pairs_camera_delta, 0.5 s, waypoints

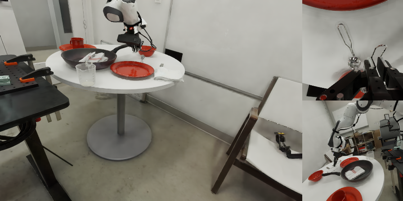R -109 -343 1026, 1 45 90, -96 -23 13, 13. Camera 336, 11 -85 -52

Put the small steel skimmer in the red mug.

position x=-123 y=-119 z=-47 rotation rx=-13.0 ry=-1.2 rz=+26.3 grip=-12
